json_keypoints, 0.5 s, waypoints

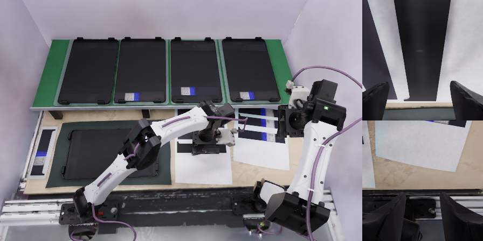R 179 -370 224, 43 -1 -90, -2 -100 0, 41. L 237 -91 27, 1 -3 -100, -100 5 -1, 73. Camera -180 19 963, 49 -6 -87, -6 -100 3
{"right": {"points": [127.4, -368.2, 332.1, 179.4, -339.4, 223.5, 178.1, -400.1, 223.7]}, "left": {"points": [236.6, -88.0, 146.5, 191.1, -88.9, 26.2, 283.8, -93.7, 26.9]}}

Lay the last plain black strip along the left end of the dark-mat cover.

{"right": {"points": [127.1, -368.0, 332.1, 179.2, -339.6, 223.6, 177.8, -399.7, 223.8]}, "left": {"points": [234.8, -89.9, 130.0, 188.7, -87.3, 10.1, 280.4, -91.5, 9.9]}}
